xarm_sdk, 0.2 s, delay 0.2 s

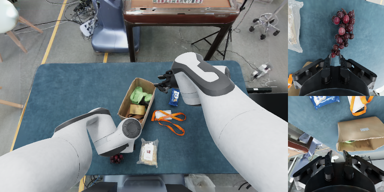R 612 -86 217, 32 63 -71, -90 44 -1, 40. L 368 102 48, 7 23 -97, -5 97 23, 25. Camera 250 -20 880, 39 1 -92, 3 -100 0
right.set_servo_cartesian([612.3, -85.8, 216.6, -179.6, 45.0, -116.0])
right.set_gripper_position(400)
left.set_servo_cartesian([368.4, 101.6, 48.4, 166.6, 4.7, -178.3])
left.set_gripper_position(251)

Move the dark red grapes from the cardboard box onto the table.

right.set_servo_cartesian([617.8, -82.6, 214.5, -179.6, 45.8, -116.4])
right.set_gripper_position(399)
left.set_servo_cartesian([369.3, 101.6, 42.4, 166.6, 4.8, -178.3])
left.set_gripper_position(60)
